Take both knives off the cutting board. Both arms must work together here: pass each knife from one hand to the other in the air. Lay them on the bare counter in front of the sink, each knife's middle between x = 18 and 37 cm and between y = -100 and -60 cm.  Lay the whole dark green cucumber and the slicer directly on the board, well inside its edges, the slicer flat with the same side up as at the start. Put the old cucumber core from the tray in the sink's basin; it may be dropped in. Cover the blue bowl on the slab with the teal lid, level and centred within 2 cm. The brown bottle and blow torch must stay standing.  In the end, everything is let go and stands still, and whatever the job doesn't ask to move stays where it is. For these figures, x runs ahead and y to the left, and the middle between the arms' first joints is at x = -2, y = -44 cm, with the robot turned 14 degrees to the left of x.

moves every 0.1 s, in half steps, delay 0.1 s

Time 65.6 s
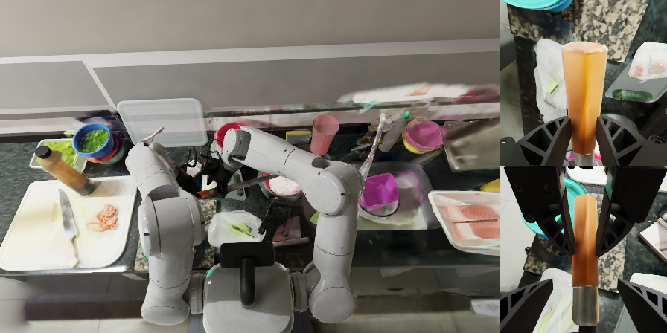C559 R465723356452585479474509596063e550640320 L457724355541591502474510596027e464626293

hold
hold
hold
R500500500500500500460
R500500500500500500460
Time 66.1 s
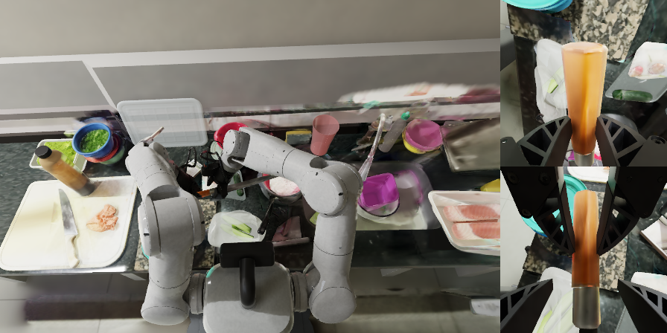C559 R465723357452585479474509596050e549640320 L457724355541591502474510596027e464626293

R500500500500500500460
R500500500500500500469
R500500500500500500477
R500500500500500500477
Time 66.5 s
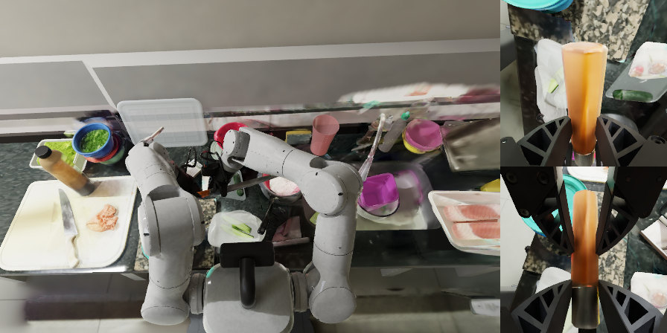C559 R465723357452585479474509596024e549640320 L457724355541591502474510596027e464626293

R500500500500500500477
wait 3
R500500498
R500500498 L500500500500500500535
R500500500 L500500500500500500535
R500498500 L500500500500500500529
L500500498500500500509
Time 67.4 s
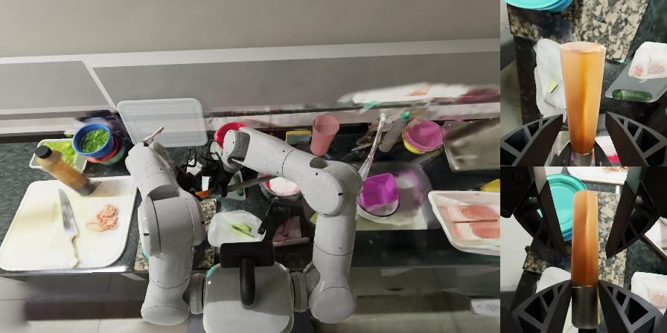C559 R465723356452585479474509596024e549640320 L457724355541591502474510596060e464626293

L500500498
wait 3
L498492500
L494484500
L484466501e463486476
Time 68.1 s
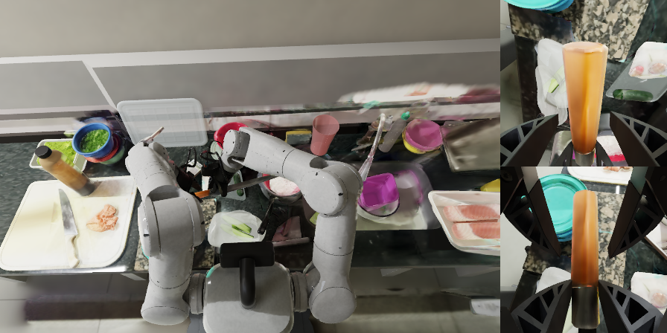C559 R465723357452585479474509596024e549640320 L456722355541591502474510596061e463625292

L478454501e451482470
L488456505
L492472504
L494488500
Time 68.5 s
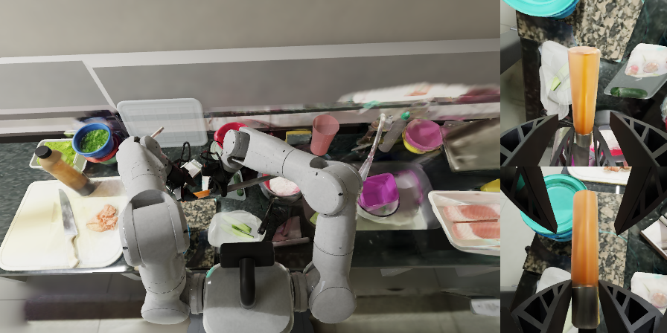C559 R465723357452585479474509596024e549640320 L453715355541591502474510596061e458623288

L496496500e486496493
L500498500e486498495
L502498502
hold
